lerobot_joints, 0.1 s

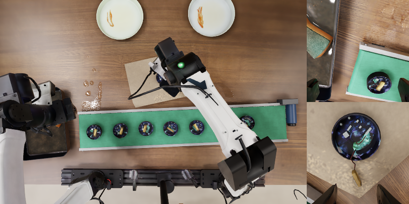R joints 30 126 104 -68 0 -22, 367 -41 63, -1 -1 -100, 78 -63 -1, 43. L joints 18 91 72 -73 -1 1, 255 333 138, -1 0 -100, 31 -95 0, 82. Camera 288 32 749, 1 0 -100, 0 -100 0
{"right_j1.pos": 29.7, "right_j2.pos": 126.3, "right_j3.pos": 103.5, "right_j4.pos": -68.1, "right_j5.pos": 0.4, "right_j6.pos": -21.9, "right_grip.pos": 46, "left_j1.pos": 18.0, "left_j2.pos": 90.7, "left_j3.pos": 72.4, "left_j4.pos": -72.9, "left_j5.pos": -0.6, "left_j6.pos": 0.6, "left_grip.pos": 87}

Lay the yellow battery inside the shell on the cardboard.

{"right_j1.pos": 28.2, "right_j2.pos": 121.8, "right_j3.pos": 97.7, "right_j4.pos": -64.7, "right_j5.pos": 0.6, "right_j6.pos": -33.3, "right_grip.pos": 35, "left_j1.pos": 18.0, "left_j2.pos": 90.7, "left_j3.pos": 72.4, "left_j4.pos": -72.9, "left_j5.pos": -0.6, "left_j6.pos": 0.6, "left_grip.pos": 88}
